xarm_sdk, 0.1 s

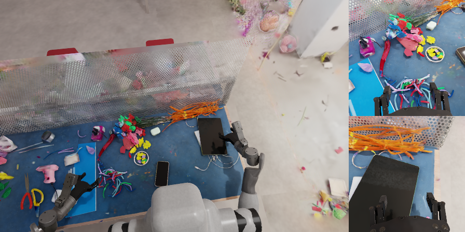R 465 -321 111, 78 21 -58, 27 -96 1, 72. L 258 421 226, 73 -35 -59, -41 -91 3, 72. Camera 45 7 1249, 44 -3 -90, -10 -99 -2
right.set_servo_cartesian([465.4, -321.4, 110.7, 178.6, -54.3, 16.8])
right.set_gripper_position(850)
left.set_servo_cartesian([258.5, 420.8, 225.7, 177.3, -54.0, -22.2])
left.set_gripper_position(850)

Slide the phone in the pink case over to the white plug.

left.set_servo_cartesian([270.3, 406.2, 217.5, 174.2, -54.9, -21.8])
